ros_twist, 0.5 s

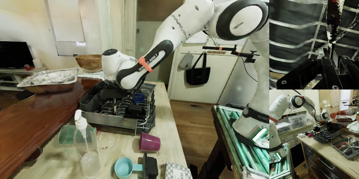R 736 115 67, 14 -24 -96, 86 50 0, 12. Camera 385 610 458, 36 -82 -44, -91 -41 3

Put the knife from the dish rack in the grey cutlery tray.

twist: {linear: {x: 0.000, y: 0.001, z: 0.000}, angular: {x: -0.01, y: 0.01, z: 0.00}}
gripper: {position: 0.000}
